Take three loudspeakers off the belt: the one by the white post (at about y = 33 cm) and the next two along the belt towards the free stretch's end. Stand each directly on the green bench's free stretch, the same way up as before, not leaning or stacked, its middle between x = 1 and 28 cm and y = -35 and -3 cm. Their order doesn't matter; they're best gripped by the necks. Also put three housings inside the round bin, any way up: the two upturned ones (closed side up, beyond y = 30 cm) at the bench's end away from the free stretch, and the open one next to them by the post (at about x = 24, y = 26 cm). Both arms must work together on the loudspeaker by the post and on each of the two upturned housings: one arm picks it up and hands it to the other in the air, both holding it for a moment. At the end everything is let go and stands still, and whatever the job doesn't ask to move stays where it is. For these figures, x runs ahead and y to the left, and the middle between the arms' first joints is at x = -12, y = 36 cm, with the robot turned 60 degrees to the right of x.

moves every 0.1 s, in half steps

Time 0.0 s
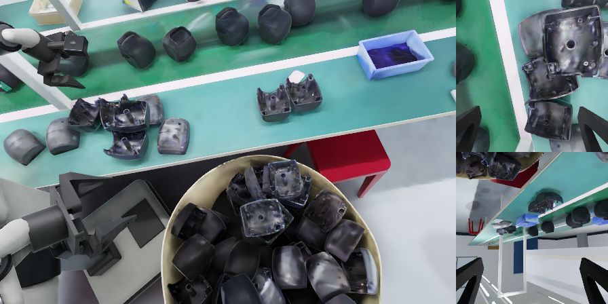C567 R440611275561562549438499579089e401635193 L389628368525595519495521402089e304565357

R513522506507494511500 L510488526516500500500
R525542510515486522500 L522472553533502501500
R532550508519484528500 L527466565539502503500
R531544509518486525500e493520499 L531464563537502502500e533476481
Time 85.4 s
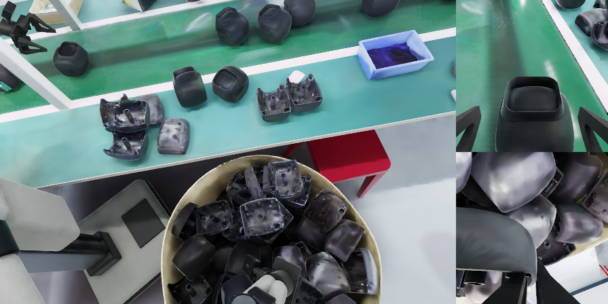C567 R528690236548587509534473590007e428611213 L324654434589545493493499400090e284586363

R516514487498502493495
R510516490
R508514496501500496495
R508512496
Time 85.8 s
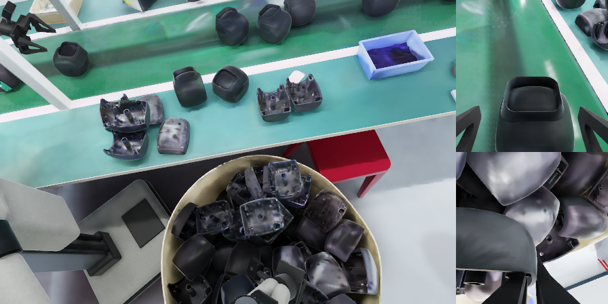C567 R531692234551586508533472590007e429613214 L324654434589545493493499400090e284586363

R508514493498500496495
R507512495
R507512498500500497495
R504508498
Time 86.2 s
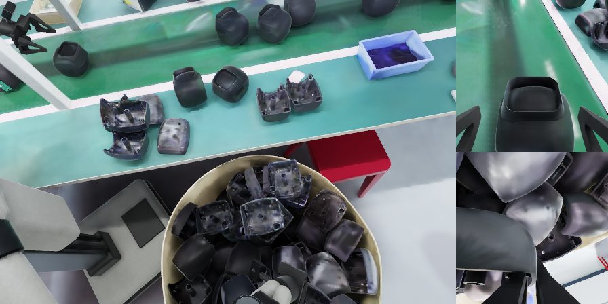C567 R532693233553585507533472590007e429615215 L324654434589545493493499400090e284586363

R500506500
R500506500
R500504500
R498506499
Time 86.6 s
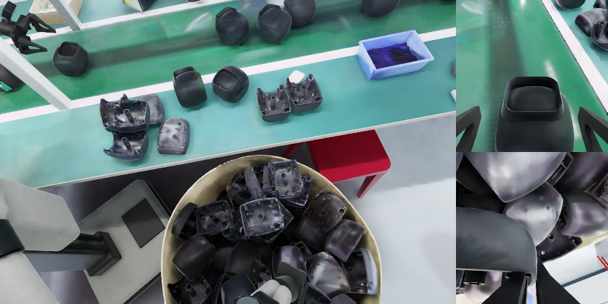C567 R532693233553585507532472590007e430615215 L324654434589545493493499400090e284586363

R498504499
hold
hold
hold
R501500498493504492495 L515520497
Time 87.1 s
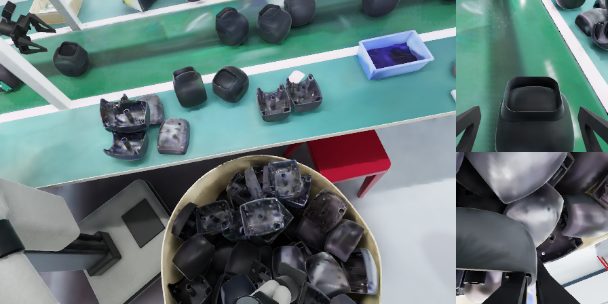C567 R533693233555584506533472590007e429615214 L324654435589545494493500400090e284587363

R502500497487506484495 L530540491
R497504495484506485495 L537550489
R498502483482508483495 L537548489
R498516483487506487495 L527534496
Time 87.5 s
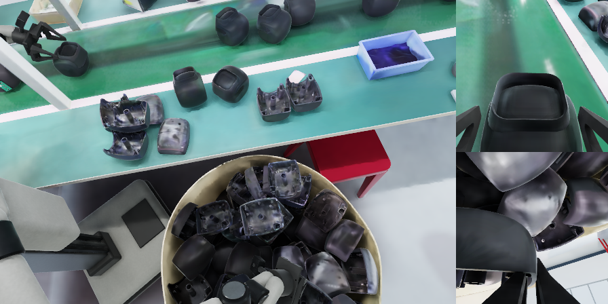C567 R534694234565576497533476591007e428614212 L329663433589546493494498400090e285590364

R499532489491504493495 L521522499
R496532492494502498495 L516512500
R492534501 L510504500
R496528499 L506500502
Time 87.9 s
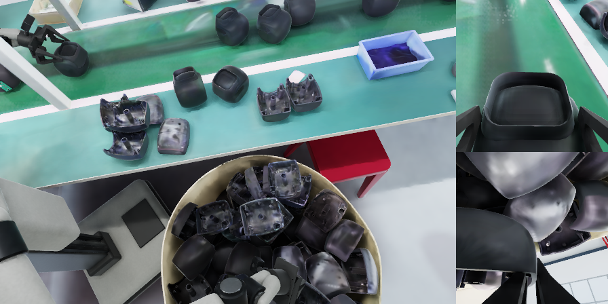C567 R533699233566575493534478592007e428617213 L331665433589545493494498400090e285592365

R498526496 L506498502
R497524500 L506498502
R500514503 L504498501
R502508501 L504498501
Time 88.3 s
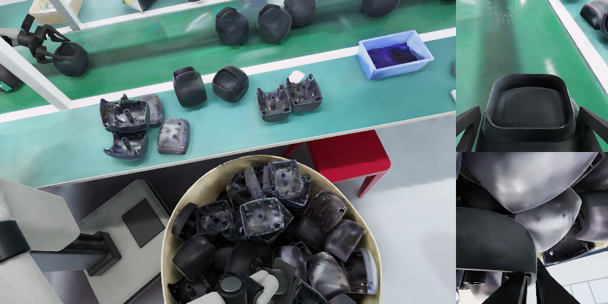C567 R532703233566575493534479592007e428620214 L331665433589545493493499400090e285592365

R503508500
R501512498
R500512500
R500512500
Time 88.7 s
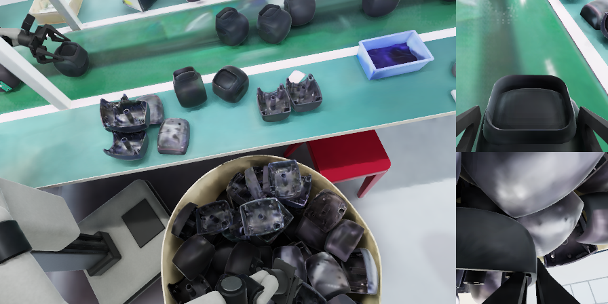C567 R533705232566575493534479592007e428622214 L331665433589545493493499400090e285592365

R502506501
hold
hold
hold
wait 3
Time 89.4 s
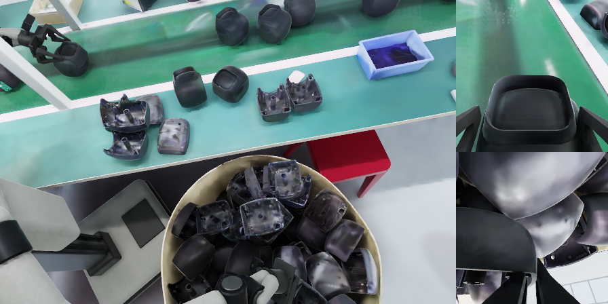C567 R533706232566575493534479592007e428622215 L332665433589545493493499400090e285592365

R501500498500500500540 L500500500500500500460
R500500500500500500540 L500500500500500500460
R499500502500500500540 L500500500500500500460
R497502500500500500540 L500500500500500500460
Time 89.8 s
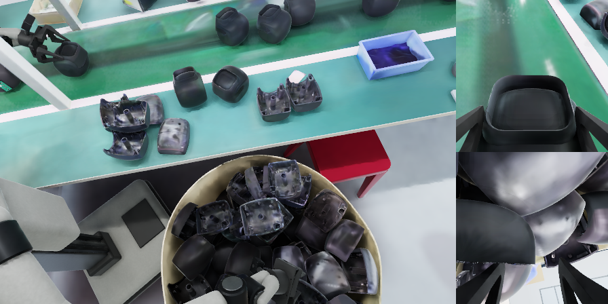C567 R533706232566574493534479592057e428622215 L332665433589545493493499400082e285592365

R498502499500500500540 L500500500500500500460
R500500500500500500526
R498500499500500500509
hold
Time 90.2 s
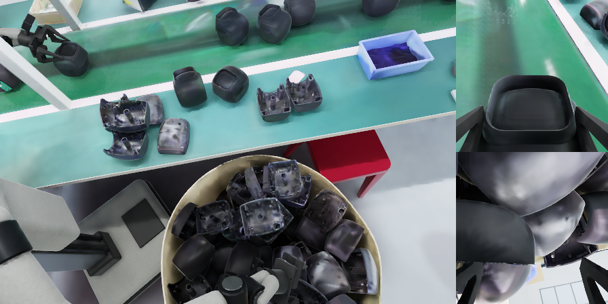C567 R533706232566574493534479592089e428622215 L332665433589545493493499400082e285592365

hold
hold
hold
hold
hold
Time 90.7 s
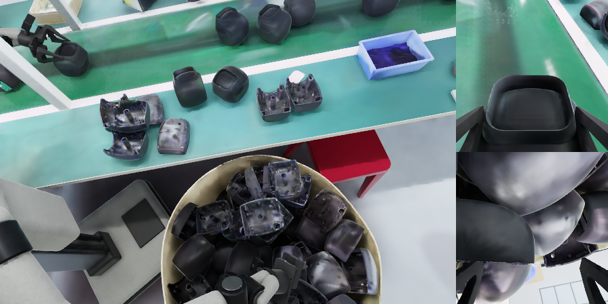C567 R533705232567574493534479592089e428621214 L332665433589545493493499400082e285592365

R489474501
R479446504
R466418504502500507500 L500472500
R464396507504500511500 L500444500
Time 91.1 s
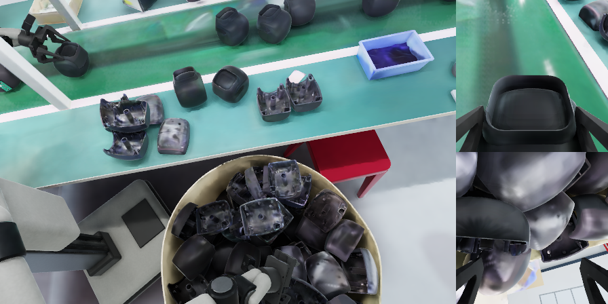C567 R526697235563578495534478591089e426612209 L332664432589545492493497400082e285590365

R469398513504500514500 L488436493502502501490
R471418518505498517500 L473436492505502504490
R463438521505498519500 L467448487503502505490
R476466514503498512500 L482466491
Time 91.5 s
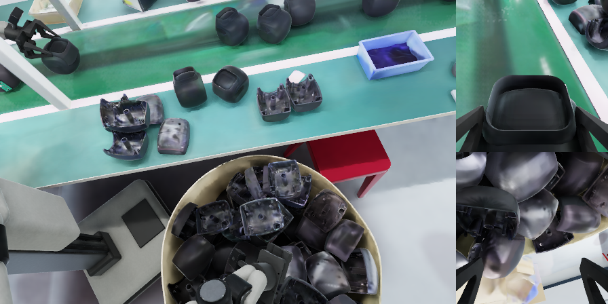C567 R520682239554584499535478591089e422598206 L329656429587548491491498400082e283583361

R479462517504498514500 L477476484505502504490
R466454524507498521500 L465480470504506508490
R474450520506498515500 L464480474504504508490
R474448523507498513500 L460478473504506508490
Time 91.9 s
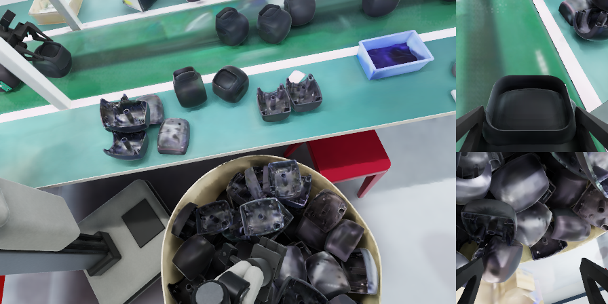C567 R513676243542590504537479591089e420593205 L323654423584552488487497401082e283578357

R462454528508500519500 L456476462505508509490
R456452536511500519500 L447482455504508514490
R456452536511500519500 L444484455504508514490
R453458534511500519500 L448484456504508511490
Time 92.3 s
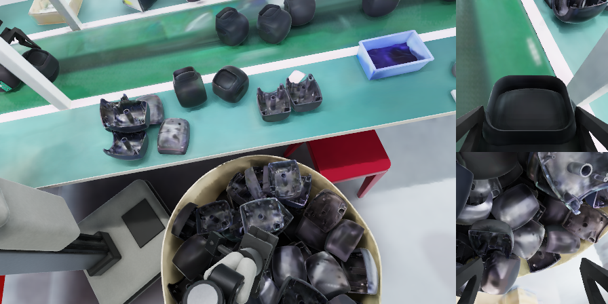C567 R504667250530595511541477588089e418588204 L313653413579560484481497402082e282573352

R448464536511500519500 L449486454504508511490
R446468536509500520500 L452488451503510510490
R448468536511500519500 L454488448503510510490e486480466
R447470537511502519500 L462490444502510507490e486482466
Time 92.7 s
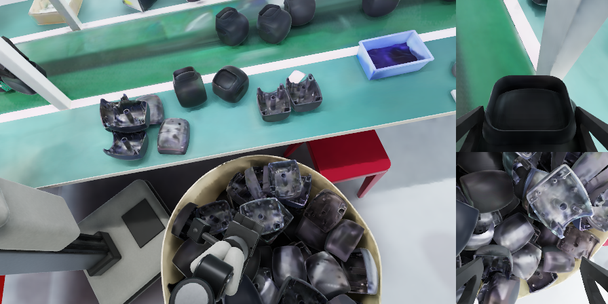C567 R493661258516597519545476586089e415584203 L304654402573565478475495403082e281569348

R446472536511502519500 L468488444500512503490
R446472539512502517500 L477490443498512499490
R448474536510504516500 L482494437497512500490
R446476536509504517500 L488498432494512498490
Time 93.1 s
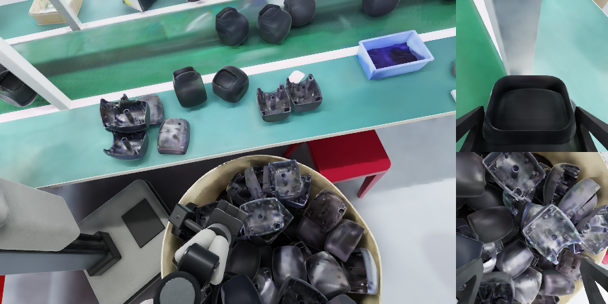C567 R482657266503596527550475583089e412581202 L300654389570564469466493406082e280567344

R444476538511504519500 L492496433494514495490
R446476536512502517500 L500498436493514492490
R446476536510502516500 L507500434492514491490
R446476536509502517500 L514500434490512490490
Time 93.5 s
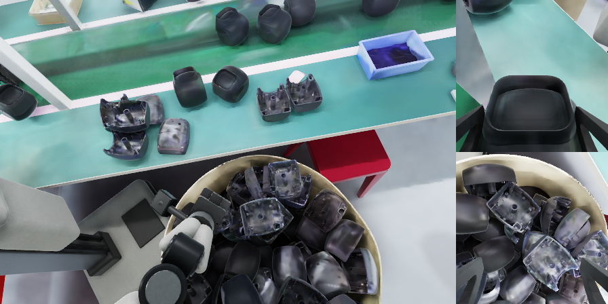C567 R470653274492593535555475580089e410579201 L302655375570558459457489411082e279567342

R444474538511502519500 L518502435489512488490e488502486
R446474536509502517500 L520502437490514487490e487506490
R446474536509500517500 L526504439488514486490
R446474536509500517500 L535504441488514483490
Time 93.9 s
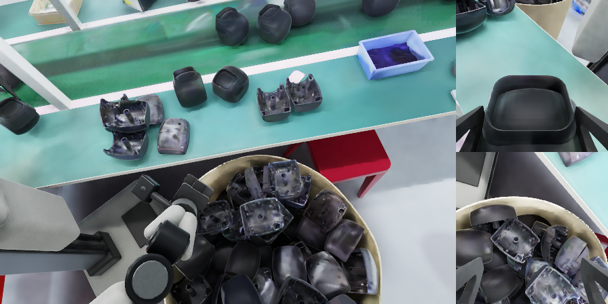C567 R459648282480589542559477577089e408577201 L306656362571547448448486416082e277568341

R447474534509500517500 L535504441488514483490
R444474535509498517500 L539502442488512486490
R444472535509498517500 L545500447490512487490
R444472535509498517500e497486500 L549496452493508487490
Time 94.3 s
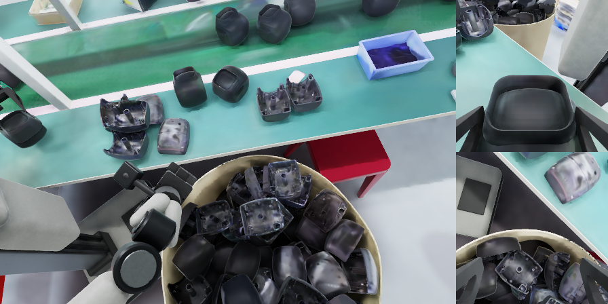C567 R448643290469582548562479576089e407576200 L315657351570536439439485422082e277570342

R446470536509498517500e499488502 L550494453494506488490
R445482530507498521500 L554492458496506489490
R443490526505500522500 L557492461496504489490
R444476535508496519500 L559490465496502489490
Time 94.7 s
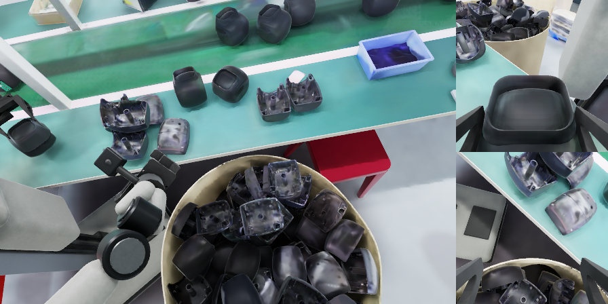C567 R437638296458574552564483575089e407575201 L326656342570529435435488425082e277570342

R443472536509494517500 L559488465496502492490
R443468539509494517500 L561488469499502492490
R440468539509494517500 L562486470499502492490
R442468538509494517500 L562486473499502492490
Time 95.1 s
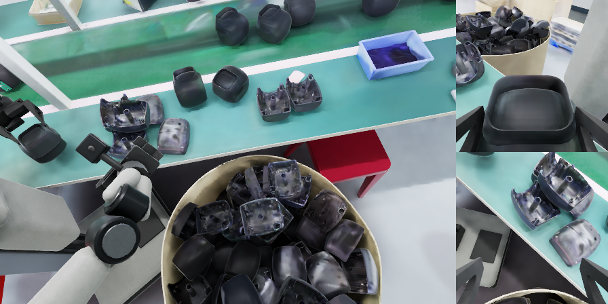C567 R426633303448565555564487576089e408576201 L338654336571524434434490426082e276570341

R442466538511492519500 L564482472499502492490
R443466539511492519500 L566482476501500493490e489508494
R442466538509494517500 L566480476502500491490
R464478523505496509500 L566480478502500491490
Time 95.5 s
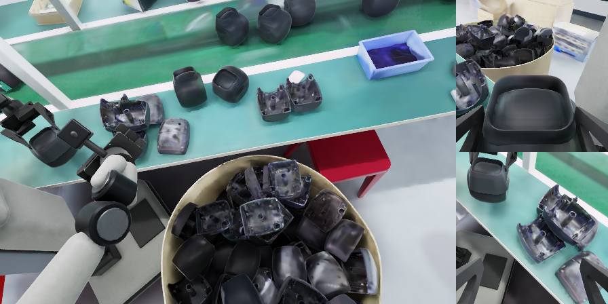C567 R415627310439555556563491577089e410578202 L351651331572522434434493425082e274572341

R485490509 L567478477501500493490
R499496504 L567478480502500494490
R500496503 L569476481503500493490
R500496503 L568476482503498493490
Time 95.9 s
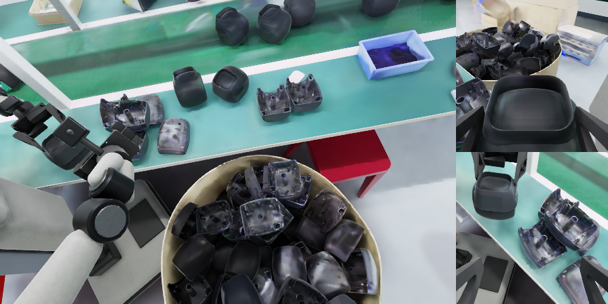C567 R414627310438555556562491578089e410578202 L364648327573521435435496424082e275575344

R500496503 L567476480502498491490
R498496503 L568474482503500493490
L567474480503500493490e507524523
L569472481503498493490
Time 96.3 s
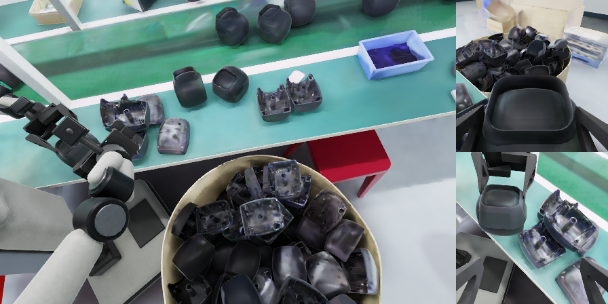C567 R414626311438555556562490578089e410578202 L377645324575520437436500423082e277579349

L569472484503498493490
L570468487503498493490
L567468480502498494490
L541476487
